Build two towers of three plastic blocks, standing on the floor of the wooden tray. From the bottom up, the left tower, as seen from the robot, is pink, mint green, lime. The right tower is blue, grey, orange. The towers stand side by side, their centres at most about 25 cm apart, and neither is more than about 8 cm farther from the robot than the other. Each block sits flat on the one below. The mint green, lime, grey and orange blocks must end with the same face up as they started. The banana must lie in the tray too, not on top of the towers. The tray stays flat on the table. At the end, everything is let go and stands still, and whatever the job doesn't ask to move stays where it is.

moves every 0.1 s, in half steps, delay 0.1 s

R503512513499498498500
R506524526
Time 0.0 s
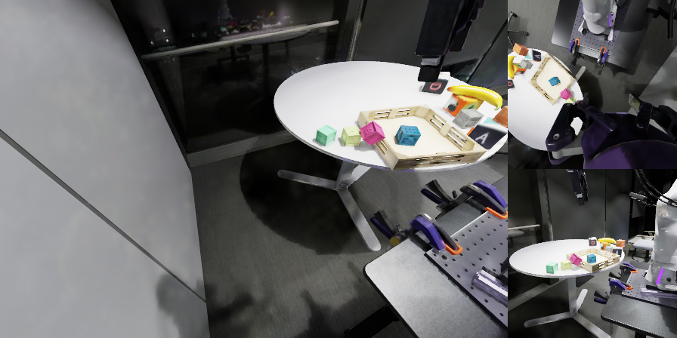C546 R568535332523597499429516432088e646455259

R510548554498492494500
R519566580495486491500
R527588605494478487500
R528600619490474485500
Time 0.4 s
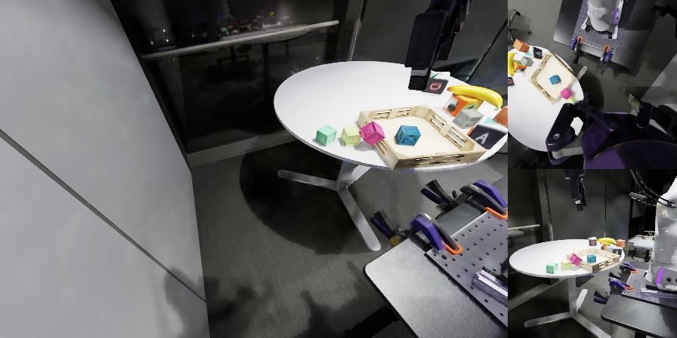C546 R570542340526597500433518428088e642454265

R528608625488470482500
R526610626487468477500
R523606626487466477500
R519602627485464476500
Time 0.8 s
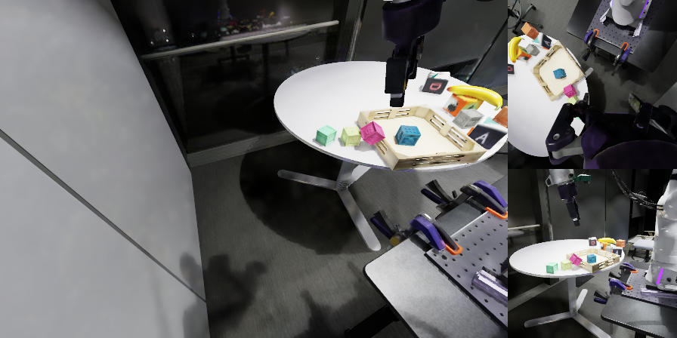C546 R575557355534594499444520419088e634452277

R517600628484462477500
R519602630484462477500
R519604630484462477500
R520606631485464476500
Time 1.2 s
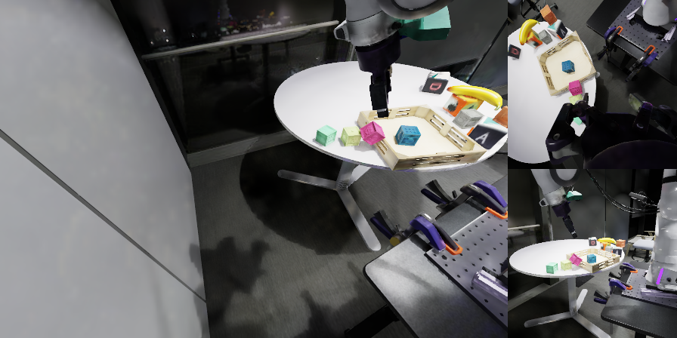C546 R580574373547588501465520408088e623456298

R520608631487466477500
R520610631486466480500
R522606624488470482500
R522602619489474483500
